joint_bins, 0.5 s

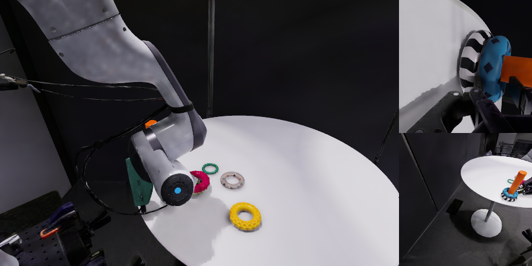R joints -25 26 6 -137 86 118 -70, 495 40 50, 37 82 -44, 18 40 90, 39. Camera 190 -492 494, 60 64 -48, 72 -69 -2

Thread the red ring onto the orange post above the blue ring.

128 127 123 127 125 125 128 110
